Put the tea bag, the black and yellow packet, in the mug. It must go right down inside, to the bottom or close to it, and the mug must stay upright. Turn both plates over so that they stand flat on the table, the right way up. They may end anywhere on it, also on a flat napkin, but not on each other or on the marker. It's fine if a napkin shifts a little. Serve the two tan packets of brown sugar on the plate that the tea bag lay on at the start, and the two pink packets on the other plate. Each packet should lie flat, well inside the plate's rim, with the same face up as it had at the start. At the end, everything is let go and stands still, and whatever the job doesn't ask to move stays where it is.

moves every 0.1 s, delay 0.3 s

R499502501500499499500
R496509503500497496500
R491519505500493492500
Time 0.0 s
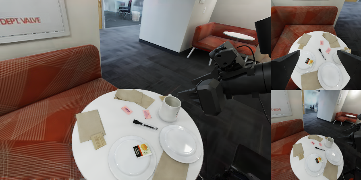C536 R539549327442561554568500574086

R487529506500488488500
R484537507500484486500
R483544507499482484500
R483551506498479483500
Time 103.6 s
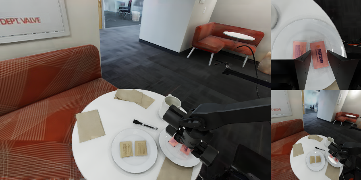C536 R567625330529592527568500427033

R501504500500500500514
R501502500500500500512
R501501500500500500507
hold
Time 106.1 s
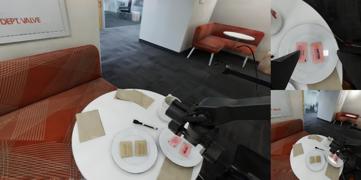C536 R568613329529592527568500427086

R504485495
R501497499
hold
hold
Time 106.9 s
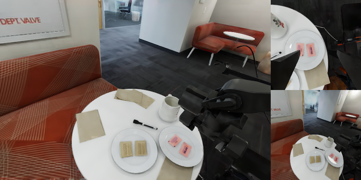C536 R572599324529592527568500427086

hold
hold
hold
hold
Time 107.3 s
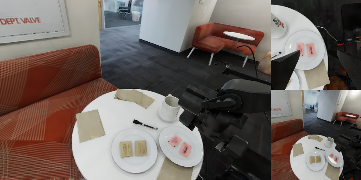C536 R572599324529592527568500427086

hold
hold
hold
hold
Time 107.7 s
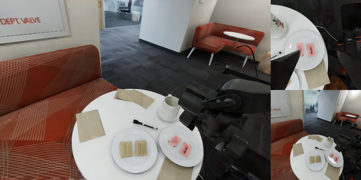C536 R572599324529592527568500427086

done
